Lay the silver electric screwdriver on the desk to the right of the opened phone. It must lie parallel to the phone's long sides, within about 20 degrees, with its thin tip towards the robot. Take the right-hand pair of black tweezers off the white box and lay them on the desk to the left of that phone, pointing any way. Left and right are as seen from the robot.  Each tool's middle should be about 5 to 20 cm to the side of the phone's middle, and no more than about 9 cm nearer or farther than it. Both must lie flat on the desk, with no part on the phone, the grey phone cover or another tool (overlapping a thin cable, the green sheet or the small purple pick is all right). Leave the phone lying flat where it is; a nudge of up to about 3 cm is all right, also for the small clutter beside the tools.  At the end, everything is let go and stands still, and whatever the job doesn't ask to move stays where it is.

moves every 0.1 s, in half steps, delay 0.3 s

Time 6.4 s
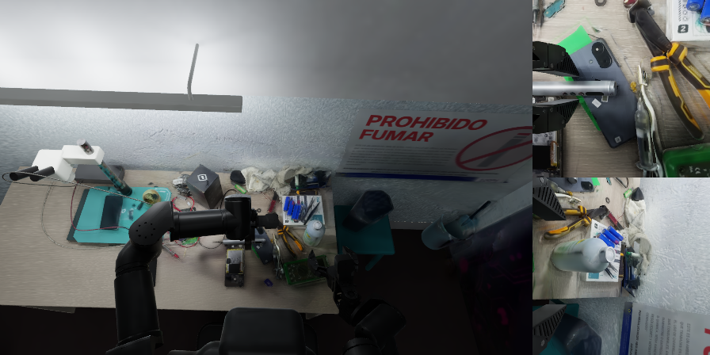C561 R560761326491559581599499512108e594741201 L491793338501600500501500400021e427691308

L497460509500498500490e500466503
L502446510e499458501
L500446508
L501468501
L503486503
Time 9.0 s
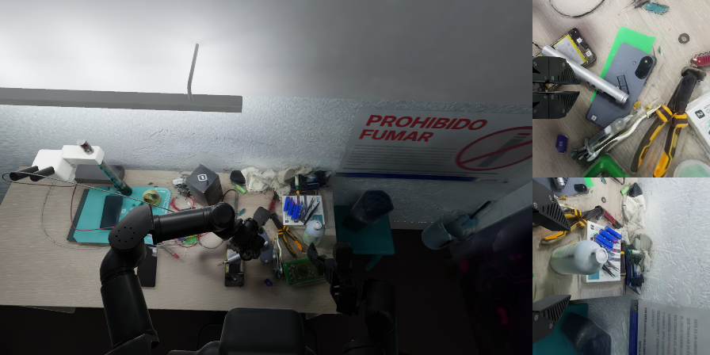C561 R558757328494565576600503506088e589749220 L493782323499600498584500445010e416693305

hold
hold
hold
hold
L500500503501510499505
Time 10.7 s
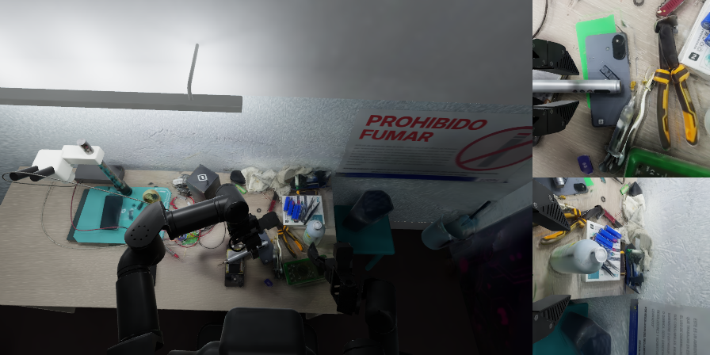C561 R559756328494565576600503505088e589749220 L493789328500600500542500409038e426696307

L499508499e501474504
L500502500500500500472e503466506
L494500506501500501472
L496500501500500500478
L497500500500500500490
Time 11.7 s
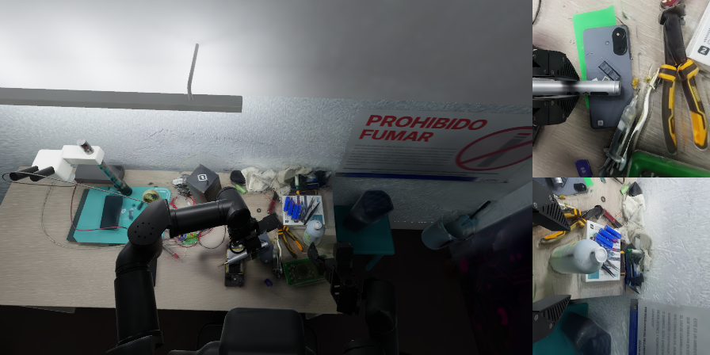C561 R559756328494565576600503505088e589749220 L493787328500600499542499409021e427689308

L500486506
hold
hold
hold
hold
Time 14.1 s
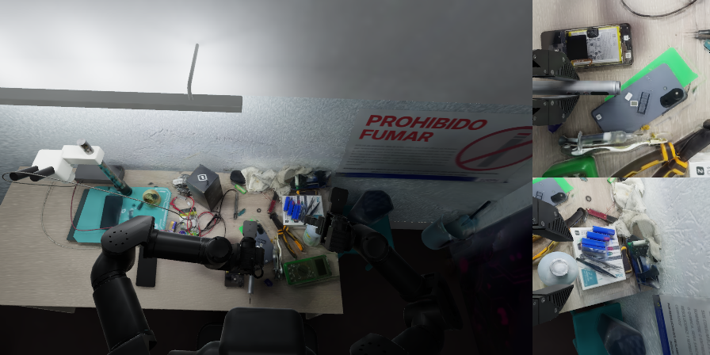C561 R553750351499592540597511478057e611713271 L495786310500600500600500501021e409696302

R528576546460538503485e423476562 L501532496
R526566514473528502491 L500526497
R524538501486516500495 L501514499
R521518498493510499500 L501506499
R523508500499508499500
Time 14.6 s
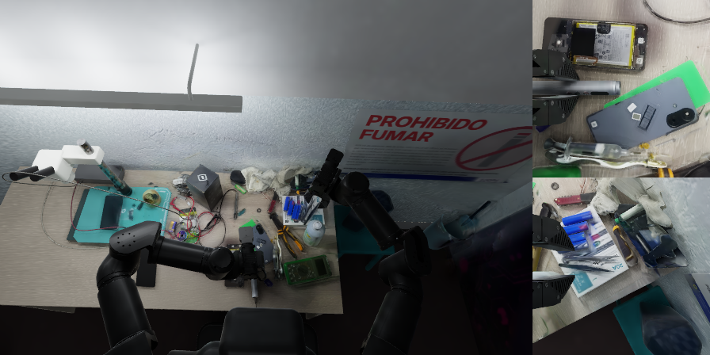C561 R555764369500600503586502449032e595700294 L495793309499600500599501511021e411701301

R524508498499508499500
R524508498499508499500
R525508497497508497500
R517508497499506499500
R510506498
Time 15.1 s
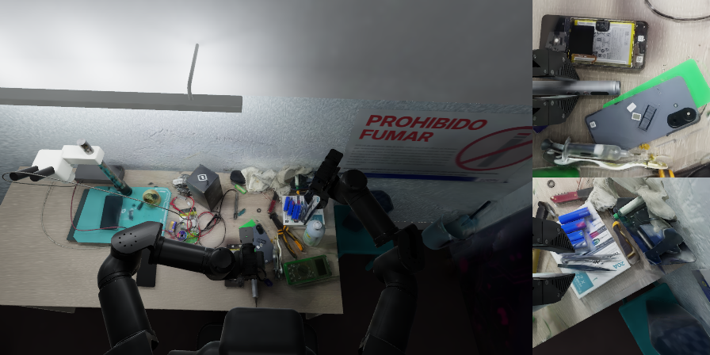C561 R555765369499600501585501447031e592700295 L495794310499600500599501511021e411701301

R506502500
hold
hold
R500522500500502500500 L499502499500500500516
R499544499500506497500 L499502499500500500516
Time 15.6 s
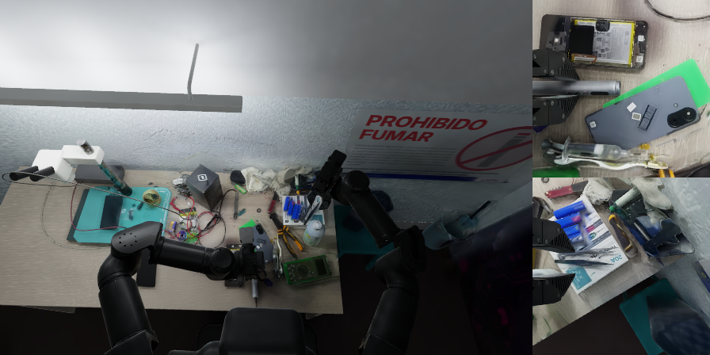C561 R557766369500600500584500445031e593701295 L495794310499600500599501511021e411702301

R497570494499506499493 L499502499500500500513
R491580494500504500493e490514502 L501498501500498500505
R497572494499502499494e490508502 L501468501
R501556496 L500440500501500499500
R500534500 L493402507513506498505
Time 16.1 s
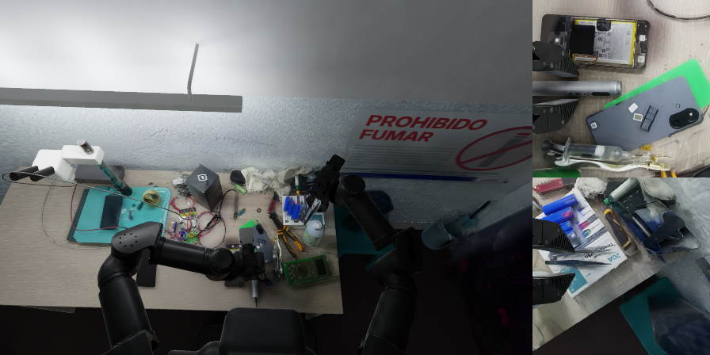C561 R556778369500600501581501442026e592703294 L495794309499600500599501511035e410700301

R499524496 L480380506520508500505
R501514496 L438396504524510498508
R503510494 L395424502524512498506
R501508496e504488501 L364462494523510500508e364460391
R501506499e503486503 L360480492523510500505e365480355
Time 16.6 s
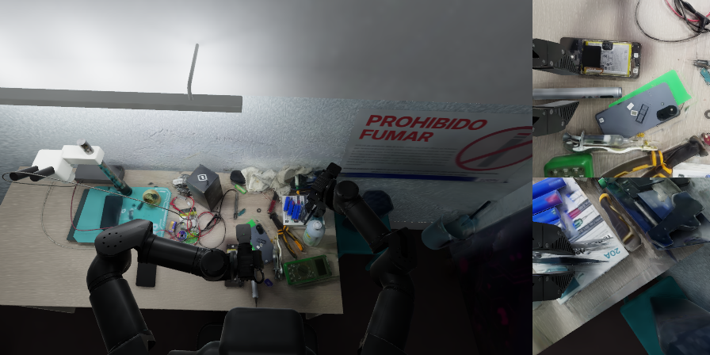C561 R557787368501600500581499441024e591704295 L486771310500599513600499505041e397692291

R501500501500500500476 L356492488521510501507
R500500500500500500476 L358492491523510500506
R500502500500500500484 L357492492523508500508
R499502499500500500489 L357490495523506500506
R500480503500500500489 L368488498520506500507
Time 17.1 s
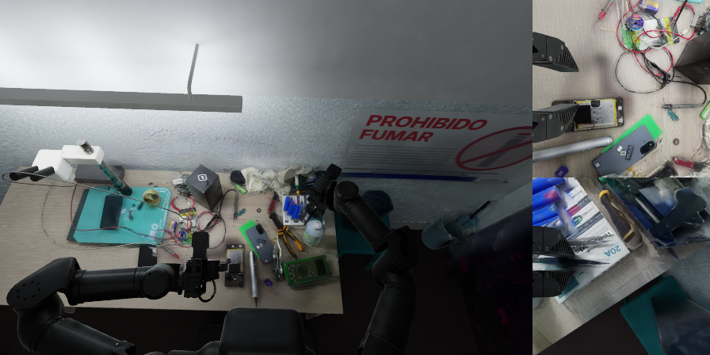C561 R557787368500600500581500441012e591703295 L454767309503595532600499495049e373689259

R502460507500500500489 L373488502520504500505e527506331
R500444514 L401490504517502500505e528494382
R499440516 L422494497511500503500
R499462510 L462496499
R497482506 L486496500
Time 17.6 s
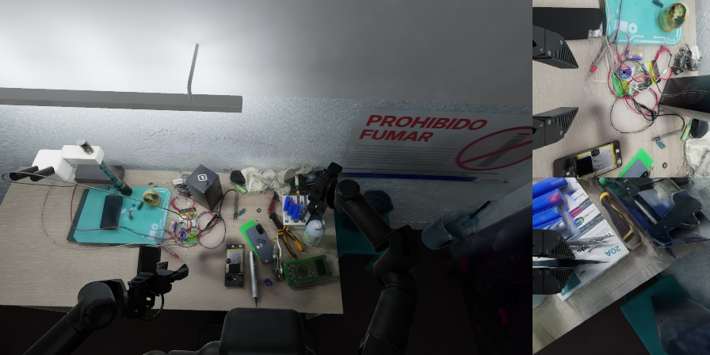C561 R558782369501600500581499441012e591702295 L423765308507588548599499487058e369694213

R499494501
R499496501
R499496501
R499496501
hold
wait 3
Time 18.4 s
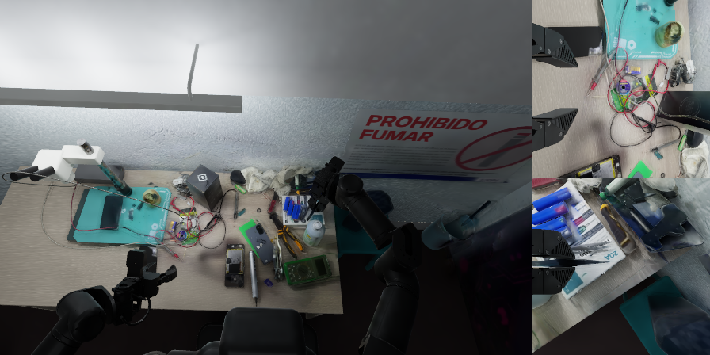C561 R558777370501600500581500441012e592700295 L418764308506586550599500488059e372694205

hold
R474498486
R447494474
R412494453
R394494442
R379498433499494501490
R370500430499492501490
R367504424501482504490e469504512
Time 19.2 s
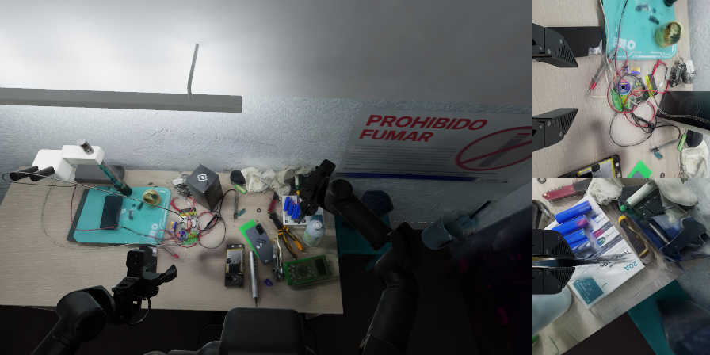C561 R540775361501600500580500441012e590701296 L418764308506586550599500488059e372694205

R369508420502470507490e469500515
R378510421502466507490
R377510423503468508490
R376514419503468508490
R374516414502466507490
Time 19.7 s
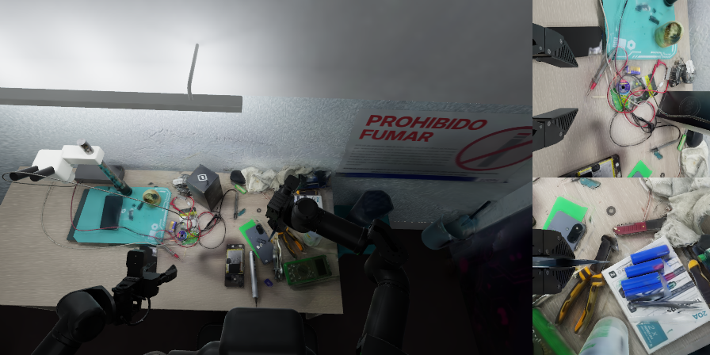C561 R511775345496600501589504455012e583704298 L418764308506586550599500488059e372694205

R376516416502466507490e431500517
R376516416502466507490e427496515
R381512421502468507490
R378514421503468508490
R400536434502472507490
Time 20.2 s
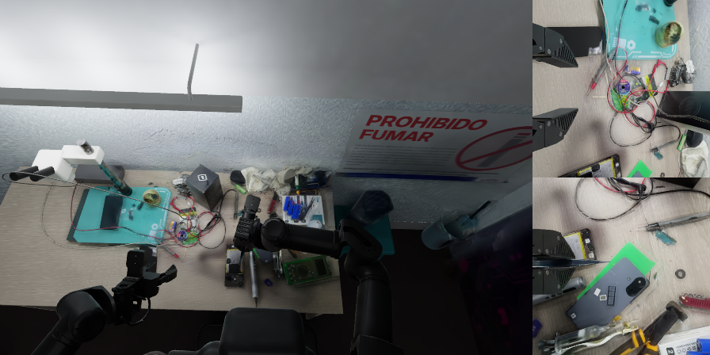C561 R480778325489599501598511482012e568707300 L418764308506586550599500488059e372694205

R418554443500474506490
R461562471500486503490
R487558487500492500490
R504544499
R501530496
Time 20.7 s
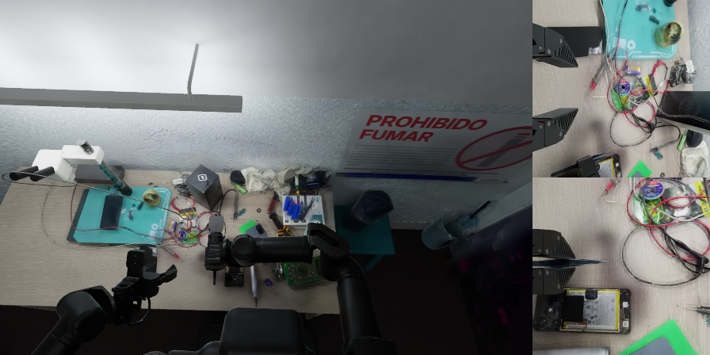C561 R457787311483598500598517505012e552709300 L418764308506586550599500488059e372694205

R500516497
R500508497
hold
hold
hold
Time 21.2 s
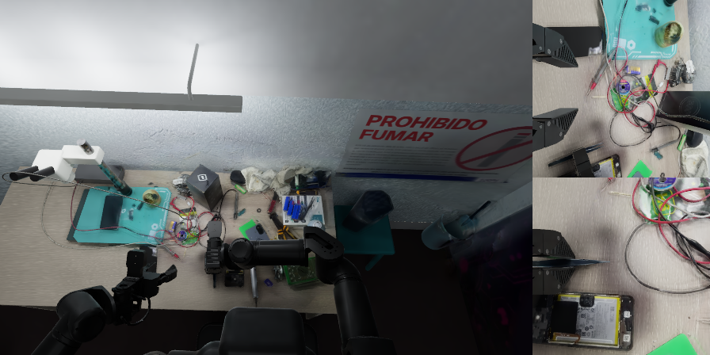C561 R457793311484599499598516506012e550712299 L418764308506586550599500488059e372694205

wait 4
R500500500500500500516
R500502500500500500516
R500502500500500500513
R501500499500500500506
R503472500500500500505
R506444500
R506410506501502501522
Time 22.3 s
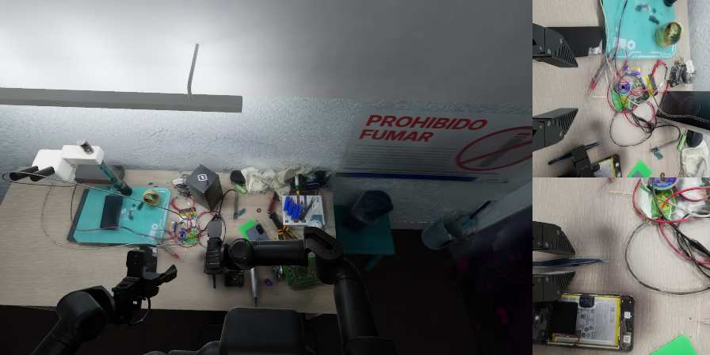C561 R458793310484599499598516506026e551710300 L418764308506586550599500488059e372694205

R507392507501502501520
R504400507501500501527
R504418507501500501518
R504456504501500501511
R501482504e506482506
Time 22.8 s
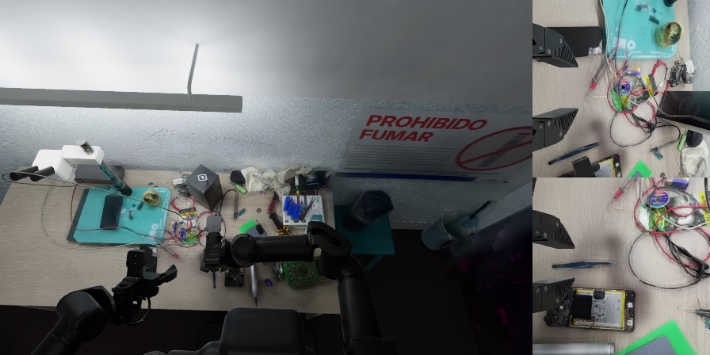C561 R459772310484599499599516506052e553705302 L418764308506586550599500488059e372694205

R503496503e504488504
R503498506
hold
hold
hold
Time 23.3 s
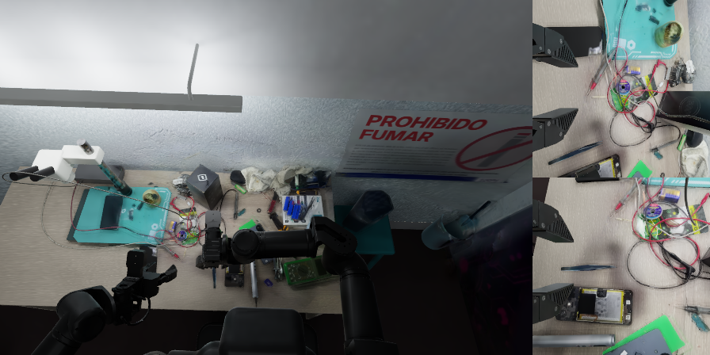C561 R459768310483599499598517506059e554702303 L418764308506586550599500488059e372694205

hold
hold
hold
hold
hold
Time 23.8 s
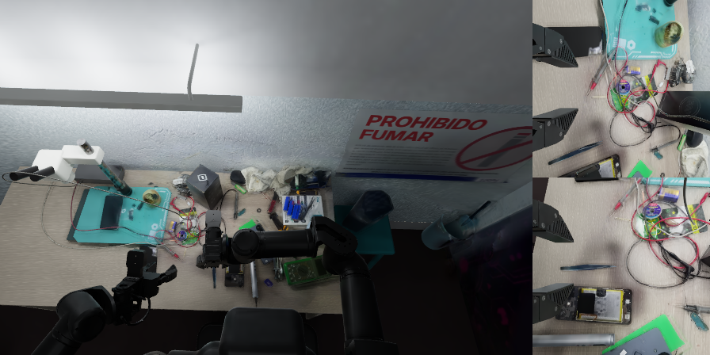C561 R459768311483599499598517506059e554702303 L418764308506586550599500488059e372694205

hold
hold
hold
hold
hold
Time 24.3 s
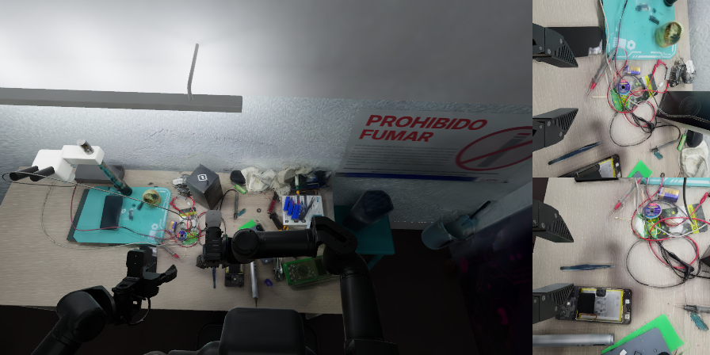C561 R459768311483599499598517506059e554702303 L418764308506586550599500488059e372694205

done
